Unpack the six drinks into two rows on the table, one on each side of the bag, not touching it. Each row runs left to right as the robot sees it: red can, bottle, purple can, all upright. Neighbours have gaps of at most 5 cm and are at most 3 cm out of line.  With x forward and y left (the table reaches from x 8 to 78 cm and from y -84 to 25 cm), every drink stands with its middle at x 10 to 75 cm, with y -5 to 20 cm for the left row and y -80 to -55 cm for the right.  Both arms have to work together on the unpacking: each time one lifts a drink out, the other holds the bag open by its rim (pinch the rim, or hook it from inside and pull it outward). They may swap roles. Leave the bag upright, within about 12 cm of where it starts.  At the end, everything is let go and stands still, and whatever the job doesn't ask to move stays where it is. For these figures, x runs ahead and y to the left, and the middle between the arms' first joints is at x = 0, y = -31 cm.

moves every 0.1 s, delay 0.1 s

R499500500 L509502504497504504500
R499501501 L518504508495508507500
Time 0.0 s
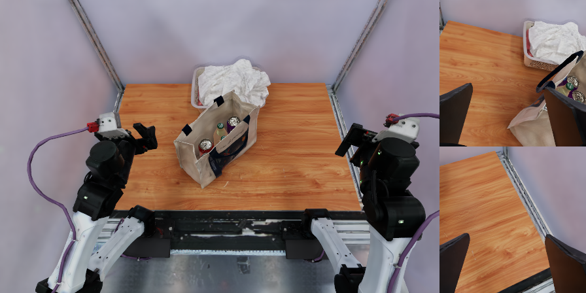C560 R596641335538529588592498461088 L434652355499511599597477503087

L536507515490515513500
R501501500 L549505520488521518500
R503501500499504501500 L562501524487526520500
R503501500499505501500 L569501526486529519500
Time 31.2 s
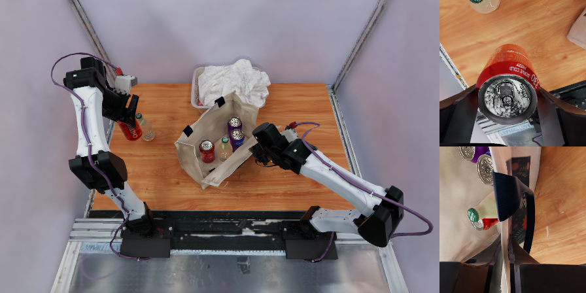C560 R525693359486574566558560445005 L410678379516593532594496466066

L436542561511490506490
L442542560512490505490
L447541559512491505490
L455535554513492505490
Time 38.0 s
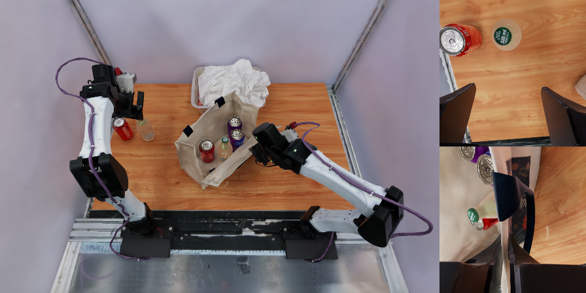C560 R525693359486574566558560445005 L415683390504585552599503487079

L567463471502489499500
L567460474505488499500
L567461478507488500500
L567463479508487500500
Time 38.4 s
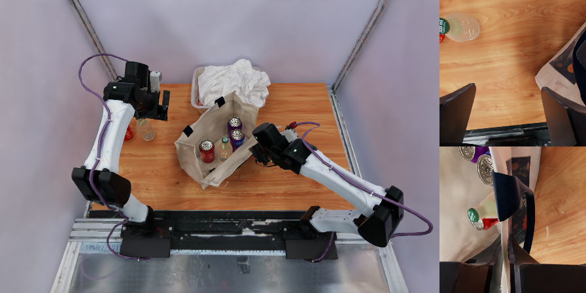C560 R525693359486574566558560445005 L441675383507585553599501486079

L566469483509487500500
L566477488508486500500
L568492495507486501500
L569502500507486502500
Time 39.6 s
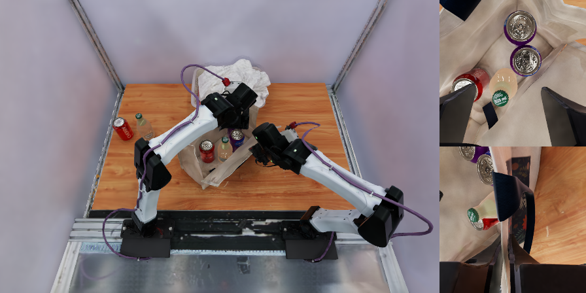C560 R525693359486574566558560445005 L507688385504577564600501492079

L515544547504495499500
L511534541504496498500
L509519530505497496500
L507513522506498497500
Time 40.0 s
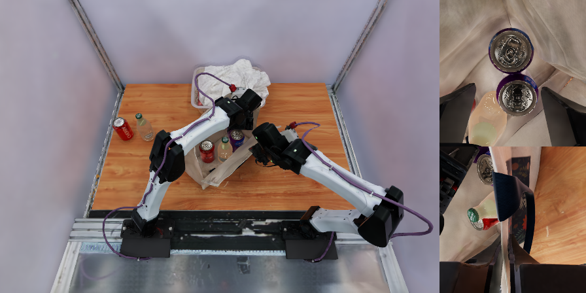C560 R525693359486574566558560445005 L512706396501578562600502496079

L503508517505498498500
L499507514504498500500
L497505512503498501500
L496504511503498501500
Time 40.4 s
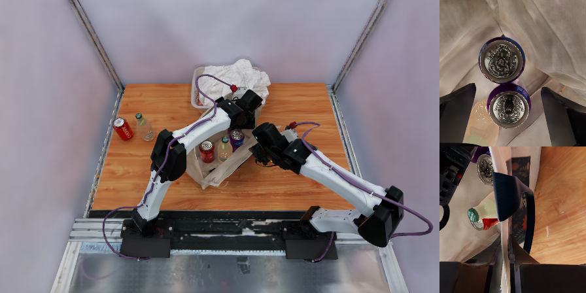C560 R525693359486574566558560445005 L514707398503576564600499496079

L495505511502498502500
L495505510502498502500
L494505509502498502500
L494503508502498502500
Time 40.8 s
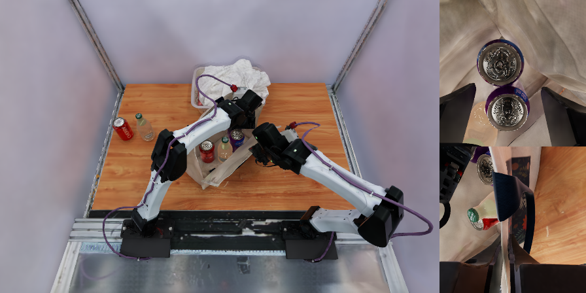C560 R525693359486574566558560445005 L515708399504576565600499496079

L495500506
L496500504
L496500502
L497500501
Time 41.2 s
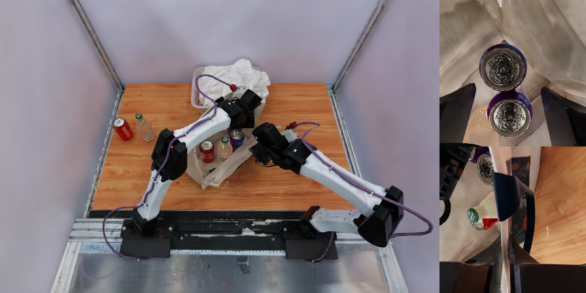C560 R525693359486574566558560445005 L514709400502575566600499497079

L498500501
hold
hold
hold
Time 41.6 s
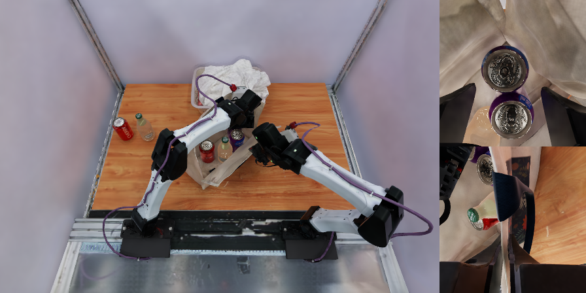C560 R525693359486574566558560445005 L513709401501575566600500498079

hold
L499510500
L498520500
L497528500
L500527500
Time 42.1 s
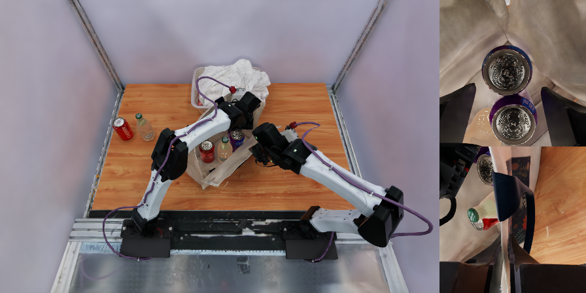C560 R525693359486574566558560445005 L512713400500575566600502498079

L503520502501501497500
L505517504502501496500
L505511503502501497500
L504505503
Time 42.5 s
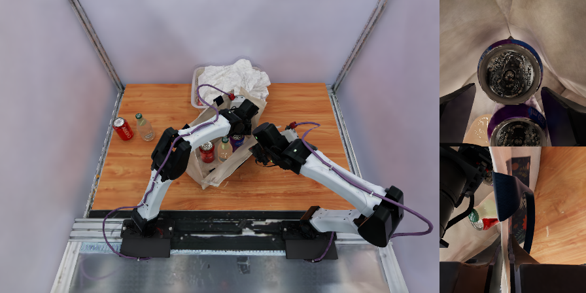C560 R525693359486574566558560445005 L512722400500575566600502498079

L504500503
L503499504
L503499509500502499500
L504499513500503499500
L504499516500504498500
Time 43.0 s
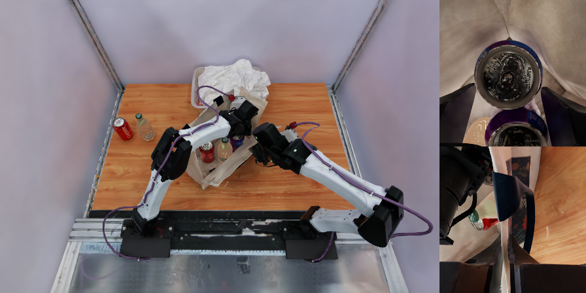C560 R525693359486574566558560445005 L512722401500575566600502498079

L504498518500504498500
L502498515500503498494
L501497513500501498494
L500497511
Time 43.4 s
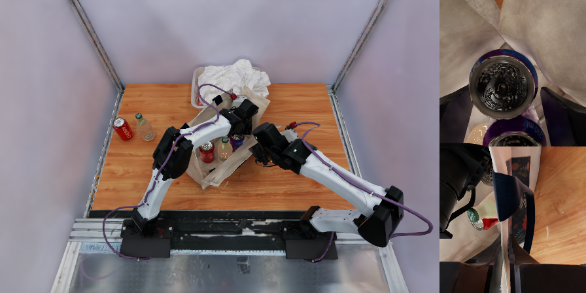C560 R525693359486574566557560445005 L513723402503575566600502493076

L499497511
L499497511
L499497511
L499497510500499497460
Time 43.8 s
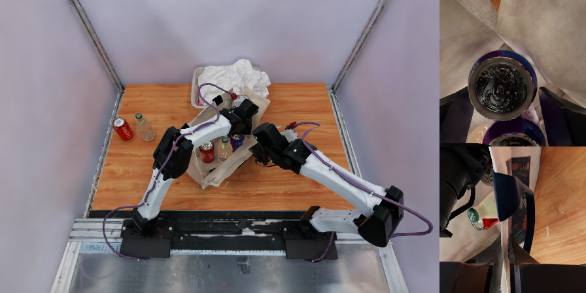C560 R525693359486574566557560445005 L513723403503575566600503492074

L499497510500498497460
L502497508500499496460
L503497506501499497460
L503497506501499497460
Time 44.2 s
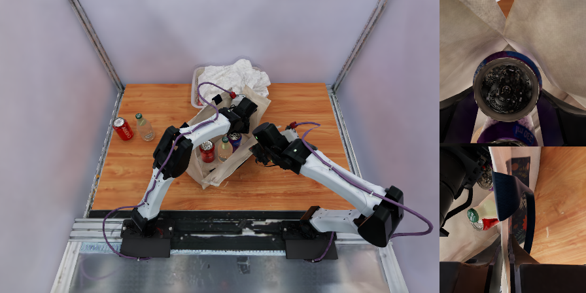C560 R525693359486574566557560444005 L512723404502576565600503493065

L503488506501499497490
L503479506501499497490
L503461505501499497490
L503444505502499496490
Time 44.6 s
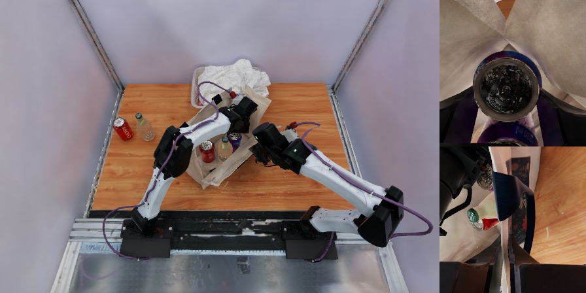C560 R525693359486574566557560444005 L512723404502577564600504493065

L503424504505498496490
L503410502507498495490
L501403487510497496490
L499406470512496498490
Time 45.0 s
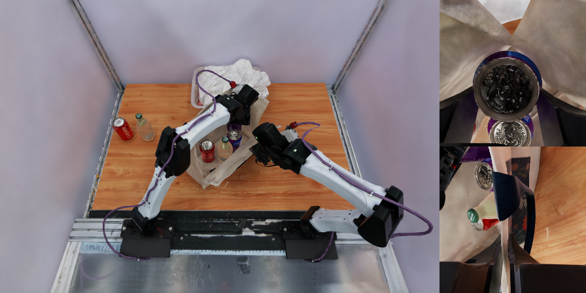C560 R526693359487574566557560444005 L512708406502578563600503494065

R498500499 L497409451514495500490
R498500499 L492399438516494501490
R499500499 L490382429520494498490
L484371425521494495490
